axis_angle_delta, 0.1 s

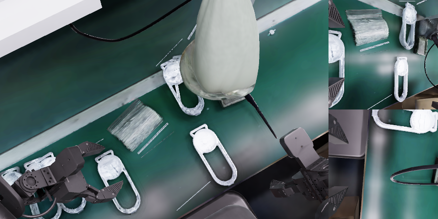R 104 -320 51, 21 -1 -98, 8 -100 3, 81. L 336 52 58, 1 -67 -74, -100 -1 0, 91. Camera 146 11 1051, 25 -14 -96, -49 -87 0

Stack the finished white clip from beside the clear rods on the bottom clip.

right position: -0.2 0.0 -0.1; rotation: 0.49 0.63 -0.61 0.3; gripper: 8.2
left position: 0.1 0.1 -0.2; rotation: 0.87 0.34 0.36 0.2; gripper: 9.1
